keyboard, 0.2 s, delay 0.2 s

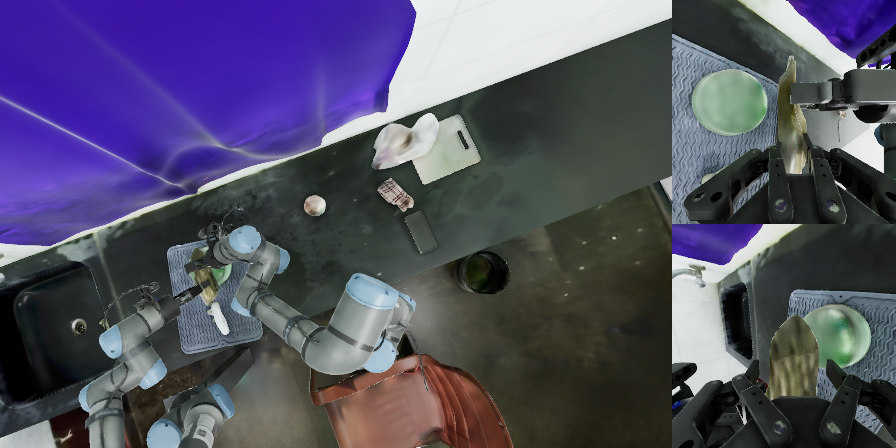R -447 1271 -8, -66 70 -26, 66 71 26, 88. L -431 1258 -66, 56 68 48, 66 -71 24, 29. Camera 1444, 0 99 11, 100 0 0

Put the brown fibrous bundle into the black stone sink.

R> d31 r29 w12 L> x28
